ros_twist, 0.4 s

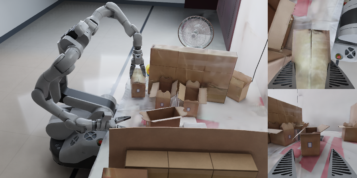R 380 -251 109, 93 33 -16, 33 -94 -1, 119. L 372 263 162, 3 -17 -99, -99 -15 0, 109. Camera 535 -1546 1286, -9 82 -56, 99 11 0

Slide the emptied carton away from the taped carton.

right_twist: {linear: {x: 0.001, y: 0.018, z: -0.014}, angular: {x: 0.01, y: -0.03, z: -0.03}}
right_gripper: {position: 0.120}
left_twist: {linear: {x: 0.000, y: 0.000, z: 0.000}, angular: {x: 0.00, y: 0.00, z: 0.00}}
left_gripper: {position: 0.105}
